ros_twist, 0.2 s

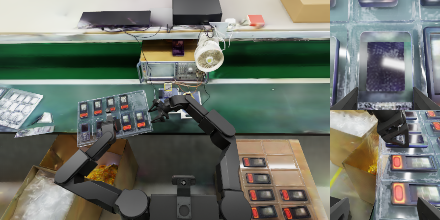R 488 165 900, -23 85 -48, 97 26 1, 70. L 487 404 796, 56 13 -82, 23 -97 0, 54. Camera -123 48 1860, 56 3 -83, 2 -100 -3

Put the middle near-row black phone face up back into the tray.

right_twist: {linear: {x: 0.000, y: 0.000, z: 0.000}, angular: {x: 0.00, y: 0.00, z: 0.00}}
right_gripper: {position: 0.070}
left_twist: {linear: {x: 0.004, y: -0.003, z: -0.027}, angular: {x: 0.00, y: 0.00, z: 0.00}}
left_gripper: {position: 0.042}
